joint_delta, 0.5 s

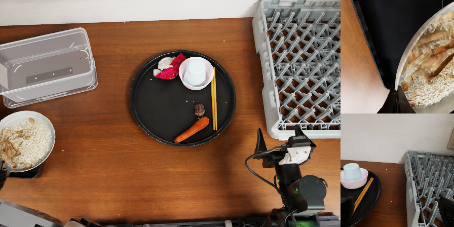R joints -3 0 1 -5 -4 -3, 243 -251 183, 100 1 -7, 2 -100 6, 94. L joints 63 90 64 -57 18 -9, 184 488 114, 34 -4 -94, 88 -33 34, 2. Camera 28 47 893, 37 -2 -93, -5 -100 0

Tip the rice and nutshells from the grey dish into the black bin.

L563666694457511599498
